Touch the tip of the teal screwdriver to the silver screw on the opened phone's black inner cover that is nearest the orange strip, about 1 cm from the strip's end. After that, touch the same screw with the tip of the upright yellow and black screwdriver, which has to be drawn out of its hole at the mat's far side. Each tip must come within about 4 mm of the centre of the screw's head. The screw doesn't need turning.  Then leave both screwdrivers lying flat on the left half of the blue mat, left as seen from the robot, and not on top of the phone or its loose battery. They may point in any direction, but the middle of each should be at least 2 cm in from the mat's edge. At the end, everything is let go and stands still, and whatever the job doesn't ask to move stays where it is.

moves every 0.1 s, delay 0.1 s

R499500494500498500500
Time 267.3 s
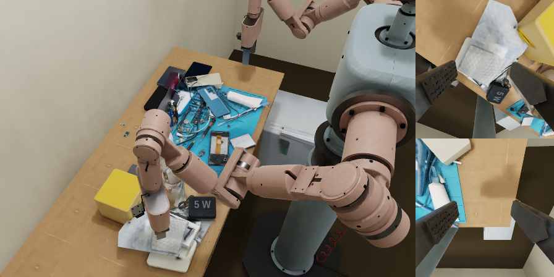C550 R542728552499600498538502592083e592694553 L463725362494600500465498594082e513694366

R497500491500497501500 L498499499
R495500477500492501500 L498499499
R493500465501488501500e494497495 L498499500
R490500451501483501493e489495491 L498499500
R488500443500478501493
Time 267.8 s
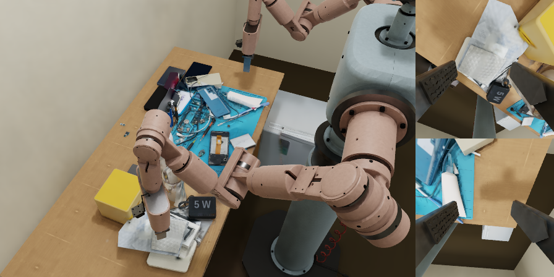C550 R541729536500600498520502598080e588694548 L463725362494600500465498594082e513694366

R487500438500477501493
R486500436500478502495
R486500436500478502493e479491477
R487500436500478502494e478487478
R487499437500478502493
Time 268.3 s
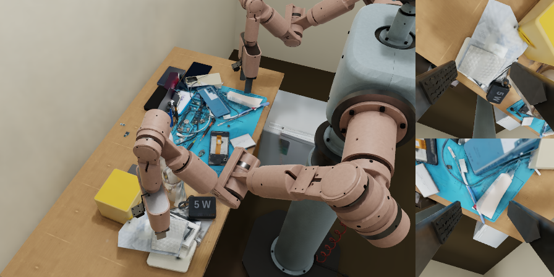C550 R535730503499600497478503598070e578692534 L463725362494600500465498594082e513694366

R486499436500478502495
R486500435500478501494
R486500435500478501495
R486499435500479502493e480481463
R486499435500479502495e482479462
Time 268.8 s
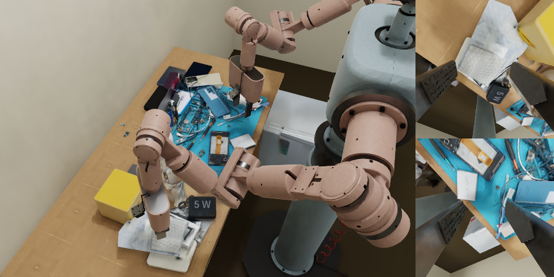C550 R528730469499600496441503581060e568686515 L463725362494600500465498594082e513694366

R486499436500478502494
R486499435500479502495
R488503442500482501494
R489507449500485501500
R492514464500491501500
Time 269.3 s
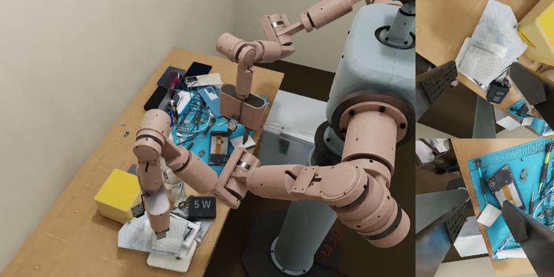C550 R523732439499600495416502554053e562675497 L463725362494600500465498594082e513694366

R494520475500496501500e487469503
R494517490
R492510500
R495504500
R497501501
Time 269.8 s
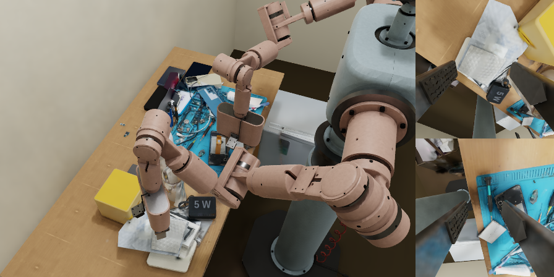C550 R522739431498600494413502550052e558666496 L463725362494600500465498594082e513694366

R497499501
R497499501
hold
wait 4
R501504503499499501492
R501508506497497502492
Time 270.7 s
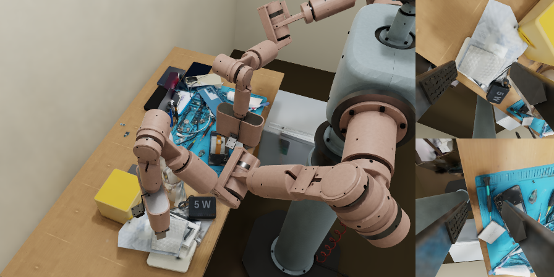C550 R521739432498600494413501550050e559667498 L463725362494600500465498594082e513694366

R503517514494494503480
R504524521492492504482
R504528519493494503484
R502528512495497502490
R501520504498499500495
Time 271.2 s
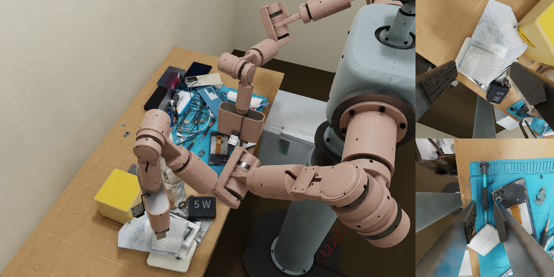C550 R522749438493598483409501541025e562675512 L463725362494600500465498594082e513694366

R501512500
R500505499
R501502499
hold
hold
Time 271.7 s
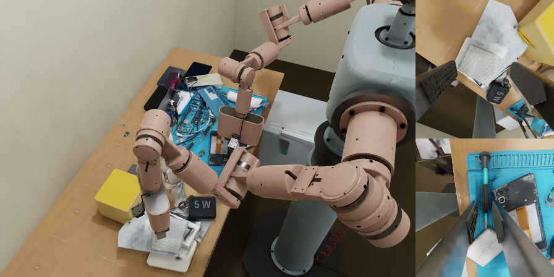C550 R522753438493598481409501541022e564679513 L463725362494600500465498594082e513694366

hold
R501502499
R502505498
R501507498
R500508498
R500507499
R500506499
R500503499
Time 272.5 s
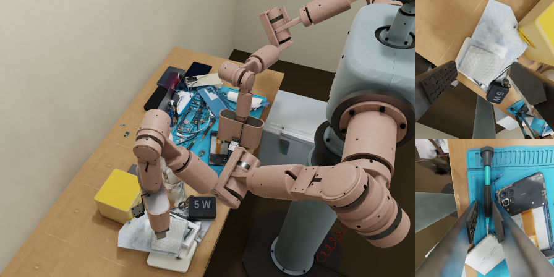C550 R522757438493598481409501541022e564680513 L463725362494600500465498594082e513694366

hold
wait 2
R501500500500500500495
R500500500500500500495
R500500500500500501491
R500500500500500500492
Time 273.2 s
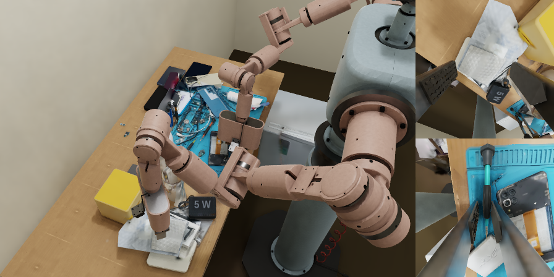C550 R522757438493598482409501541017e565680512 L463725362494600500465498594082e513694366

R500500500500499500493
R500499500500500500495
R500500500500500500495
R500500500500500500495
R500500500500500500495
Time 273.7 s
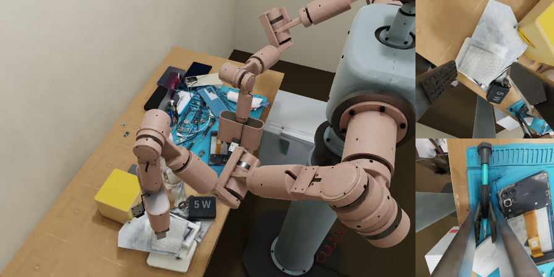C550 R523757438493598482408501540011e565680513 L463725362494600500465498594082e513694366

R500493500500500500505
R500486500
R494478501498505503500
R489473502496510505500
R478479504493518509500
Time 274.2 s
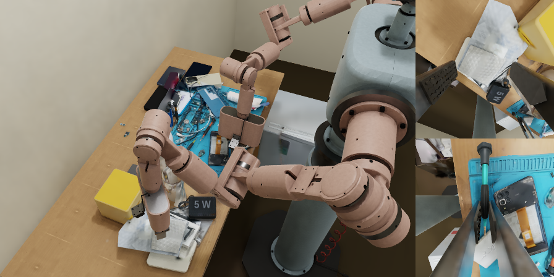C550 R521750437489597479412500547011e565680515 L463725362494600500465498594082e513694366

R469487504491525513500
R464491506489530516500
R461490506488533517500
R462490506488533516500
R464491505489531516500e519529484
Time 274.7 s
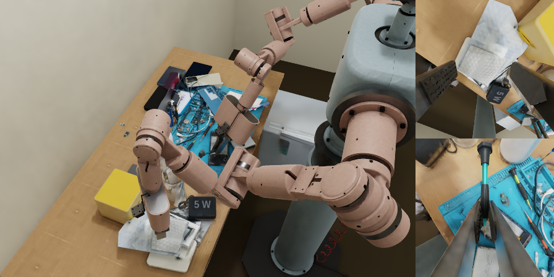C550 R504744440454586478448494585011e569686520 L463725362494600500465498594082e513694366

R471493504491526513500e517526480
R478495502492521511500
R487504501495515508500
R495513500496510505500
R501515500498505502500
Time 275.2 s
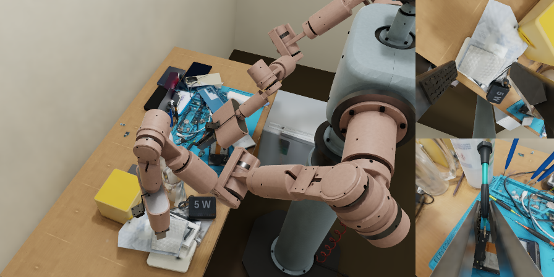C550 R491742443431572490487501599011e577696513 L463725362494600500465498594082e513694366

R504514500
R503508499
R501503500
hold
hold
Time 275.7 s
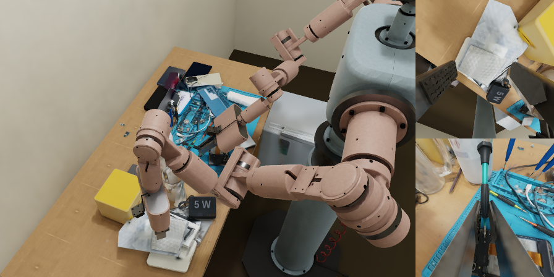C550 R492746442430571491489502599011e579699511 L463725362494600500465498594082e513694366

R504503500
R508507500
R507509501
R503509500
R501505500
hold
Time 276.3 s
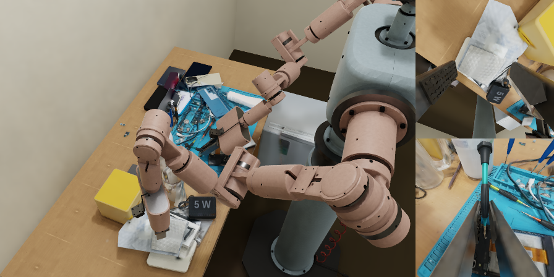C550 R494749442430571491489502599011e581701512 L463725362494600500465498594082e513694366

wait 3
R499501501
R500503501
R500503500
R500504500
R500502500
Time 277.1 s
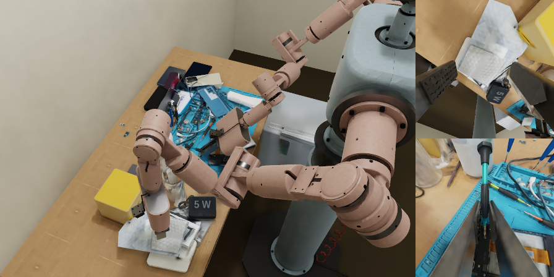C550 R494750442430571491489502599011e581701512 L463725362494600500465498594082e513694366

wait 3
R500499500
R500497500
R499490500
R498484501
R497481502501497499500
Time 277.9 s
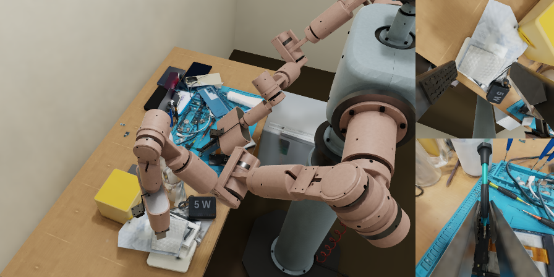C550 R494748443430571492489502599011e580699513 L463725362494600500465498594082e513694366

R497482503502493497500
R496491508505487492500
R495500512507481489500
R494504517509475486500
R494505520510471483500
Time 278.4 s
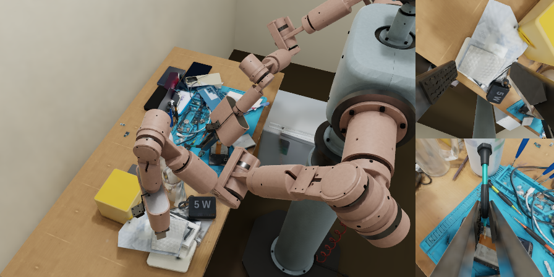C550 R494745445444581482464496593011e573691518 L463725362494600500465498594082e513694366

R493503521510472482500
R493502519509474483500
R495503514507478486500
R495504510506482488500
R497513506505488492500
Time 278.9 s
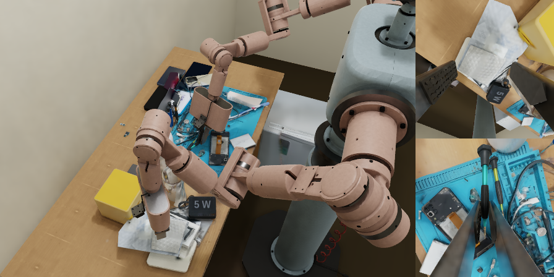C550 R492749455480596479422498563011e562674518 L463725362494600500465498594082e513694366

R498520502503494495500
R500518499501497498500
R500511498
R500505499
hold
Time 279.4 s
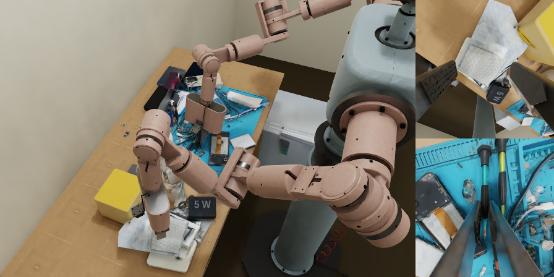C550 R491756456488597481417501556011e559670510 L463725362494600500465498594082e513694366

hold
hold
R499500500500500500514
R499500500500500500509
hold
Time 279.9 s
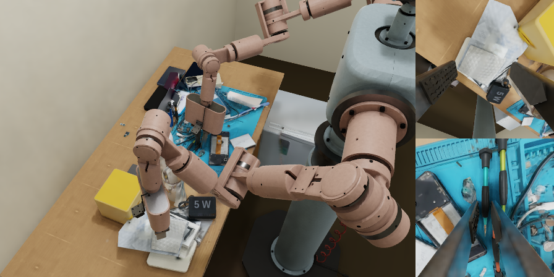C550 R491757456488597481417501556020e559671510 L463725362494600500465498594082e513694366

hold
hold
hold
hold
R501493501
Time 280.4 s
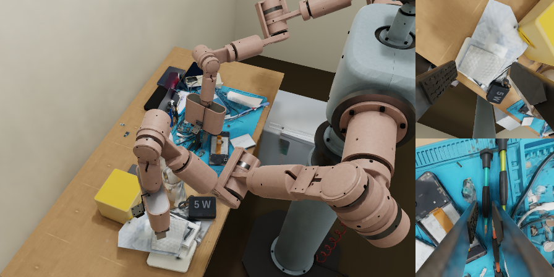C550 R491757456488597481417501556021e560671511 L463725362494600500465498594082e513694366

R501486501
R500474506497502503500
R499466512494504506500
R495474525488507514500
R491484532483511521500
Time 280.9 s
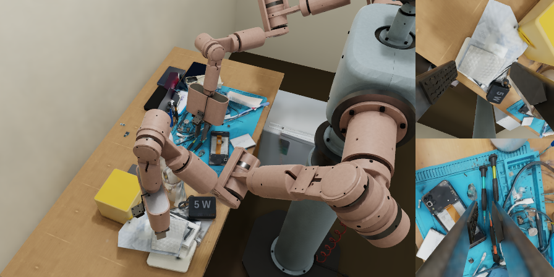C550 R489743458476593471420498561021e567675526 L463725362494600500465498594082e513694366

R492492543479514525507
R491492546476515528507
R492493547475516528506
R494495546475517526500e587546526
R496496539479514522500e567533511
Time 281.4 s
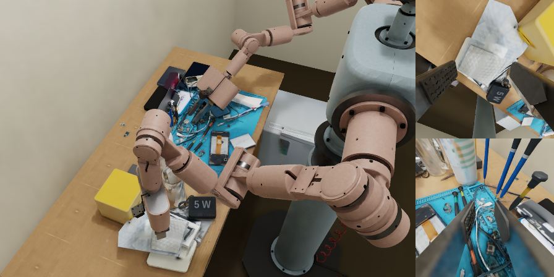C550 R483737476432556453439493579029e595693554 L463725362494600500465498594082e513694366

R497498531482512518500
R498501519489508509500
R494507511493506503505
R494504503496502504505
R491506504492503505500e527550438
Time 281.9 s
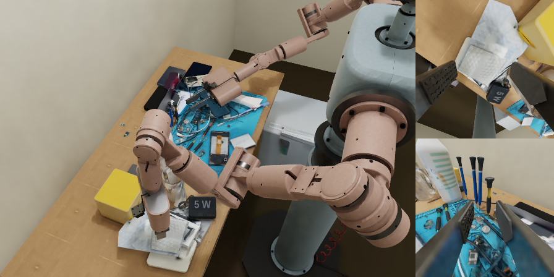C550 R480735487415528455453497588034e612702556 L463725362494600500465498594082e513694366

R491509502491503503500e520542443
R493512498492503500500e506522462
R496506496497501499500
R498501498
hold
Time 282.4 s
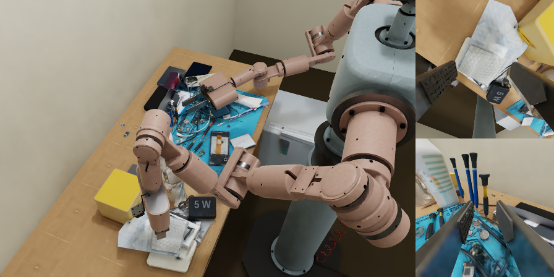C550 R477737487413521456455502589034e617714539 L463725362494600500465498594082e513694366

hold
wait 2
R495504498
R490508497
R483510493
R477512491
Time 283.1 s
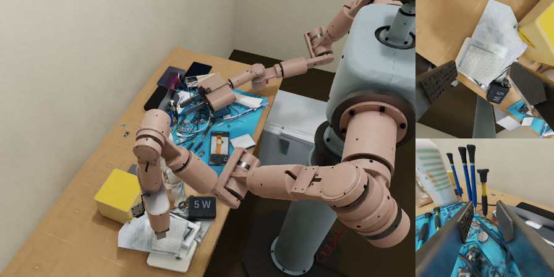C550 R474740487413522456455501589034e615715536 L463725362494600500465498594082e513694366

R481507490
R486502492
R493500496
R498499499
hold
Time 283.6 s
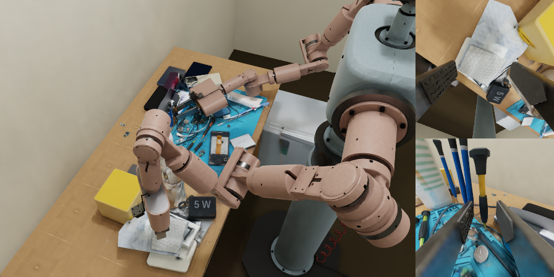C550 R467743484413521456455501589034e609715528 L463725362494600500465498594082e513694366

hold
R500500499500500500495
R500500500500500500495
R500500500500500500491
R500500500500500500491
R500500499500500500491
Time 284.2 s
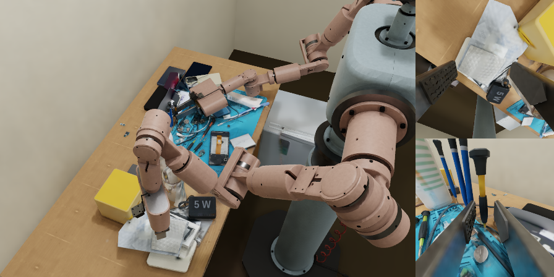C550 R467743484413521456455501589024e609715528 L463725362494600500465498594082e513694366

R500500500500500500491
R500501500500500500491
R500500500500500500492
R500499500500500500493
R500500500500500500494
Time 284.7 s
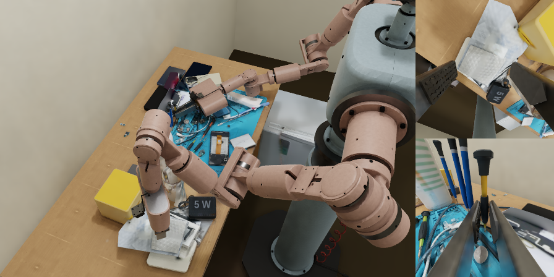C550 R467743484413521456455502589012e609715528 L463725362494600500465498594082e513694366

R500501500500500500495
R500500500500500500495
R500500500500500500495
R500493500500500500505
R500487500
R506477503
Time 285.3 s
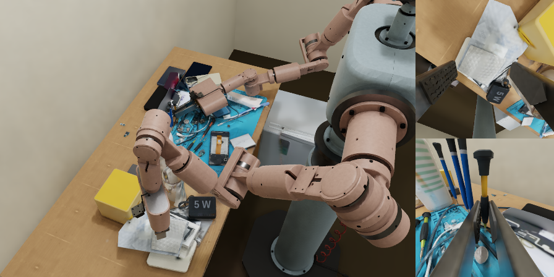C550 R467741484413521456455503589011e609714531 L463725362494600500465498594082e513694366

R511469506
R516473506503500499500
R516483503504500498500e492463556
R512488503506500499500e502487523
R510493484506500496500
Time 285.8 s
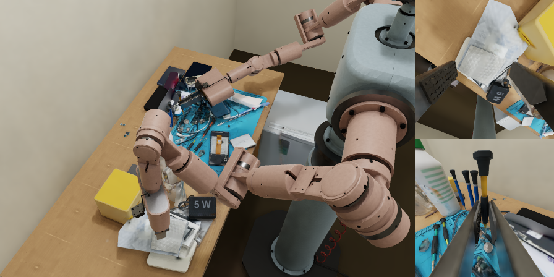C550 R473730484413525456456506590011e608705549 L463725362494600500465498594082e513694366

R505502489506503493500
R506507483505507487500
R510510464507510478500
R514510444508511472500
R514507439508511471500
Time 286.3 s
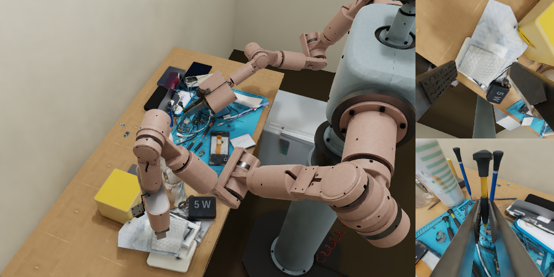C550 R480736470423558472470506595011e602711521 L463725362494600500465498594082e513694366

R514505437508511471500
R512504442507509474500
R511502447506507477500e450448446
R513509464505505483500e466462473
R513512477504502490500
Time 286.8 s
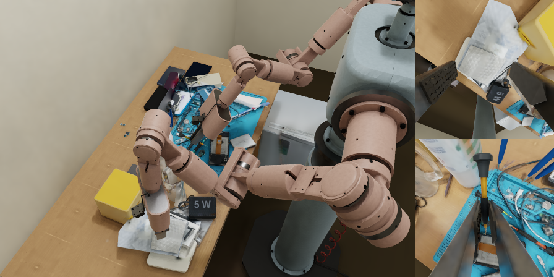C550 R486740446451587490488504599011e581699489 L463725362494600500465498594082e513694366

R511513490502501495500
R509511497e498501510
R505506500e497501513
R500502503
hold
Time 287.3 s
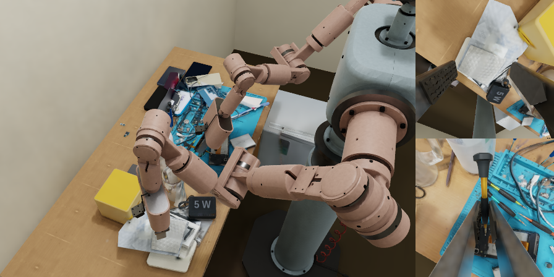C550 R490745442457590494490502599011e577695487 L463725362494600500465498594082e513694366

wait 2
R502502499
R504503498
R503504499
R502505500e495498512
R501503500e494497512
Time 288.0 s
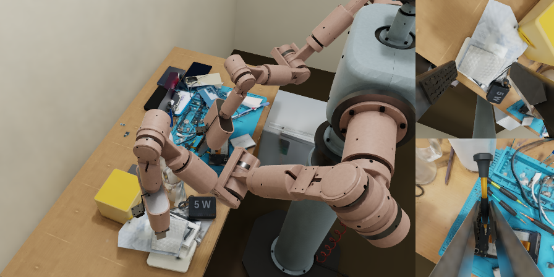C550 R492746442457590493490502599011e578695488 L463725362494600500465498594082e513694366

R499500502
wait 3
R501502501
R501503501
R501504501
R502504500e496498510
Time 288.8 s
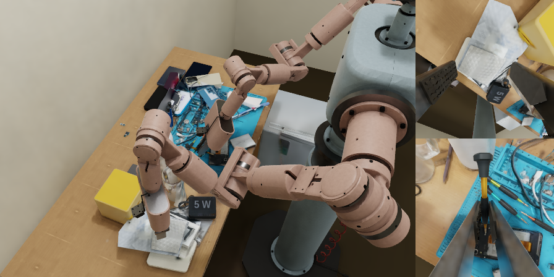C550 R492747442457590494490502599011e576695491 L463725362494600500465498594082e513694366

R501502500e495497509
R500501502
hold
hold
hold
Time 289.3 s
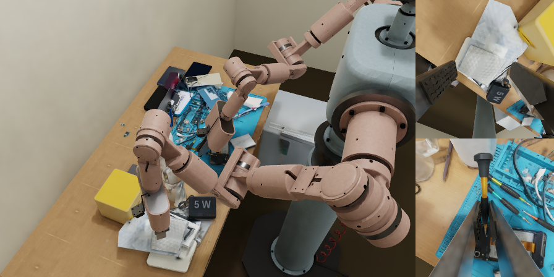C550 R492748442457590494490502599011e575694493 L463725362494600500465498594082e513694366

R499498500
R499496500
R497491500
R495487500
R496484497499501499500e486484505
R498483495498501497500e484480504
R508492492497502491500
